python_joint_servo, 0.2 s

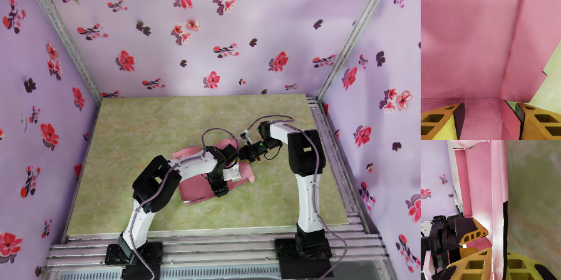R joints 9 134 92 -64 -63 -17, 355 -92 53, -27 86 -43, 13 -41 -90, 2. L joints -49 119 84 -51 7 22, 244 -11 22, -6 -13 -99, -95 -31 10, 45. Camera -150 43 986, 55 -2 -84, -3 -100 1
right.servo_j([0.164, 2.334, 1.607, -1.114, -1.106, -0.298])
right.gripper.move(0.002)
left.servo_j([-0.859, 2.075, 1.470, -0.897, 0.127, 0.391])
left.gripper.move(0.045)

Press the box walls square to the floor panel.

right.gripper.move(0.000)
left.servo_j([-0.840, 2.090, 1.524, -0.933, 0.127, 0.418])
left.gripper.move(0.046)
